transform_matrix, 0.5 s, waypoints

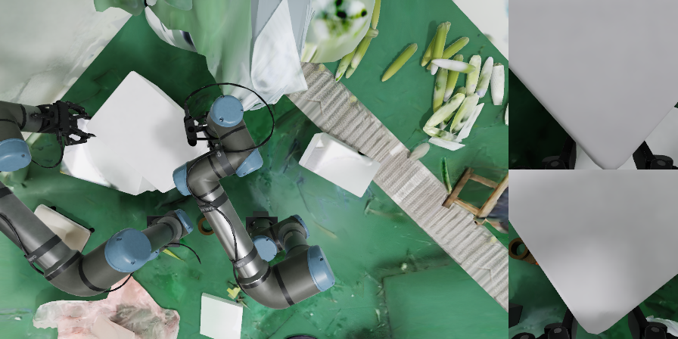R 467 -55 647, -19 32 -93, 97 21 -13, 48. L 501 343 644, -7 -42 -91, -99 -9 12, 53. Camera 452 -213 1565, -10 0 -99, 1 -100 0
right matrix: -0.152 0.970 -0.189 0.467 0.924 0.207 0.322 -0.055 0.351 -0.126 -0.928 0.647; gripper: 0.048
left matrix: 0.137 -0.988 -0.074 0.501 -0.903 -0.094 -0.418 0.343 0.406 0.125 -0.905 0.644; gripper: 0.053

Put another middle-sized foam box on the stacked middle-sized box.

right matrix: -0.206 0.958 -0.199 0.486 0.910 0.263 0.321 -0.025 0.360 -0.115 -0.926 0.649; gripper: 0.037
left matrix: 0.181 -0.982 -0.046 0.500 -0.895 -0.145 -0.422 0.368 0.408 0.118 -0.905 0.645; gripper: 0.043
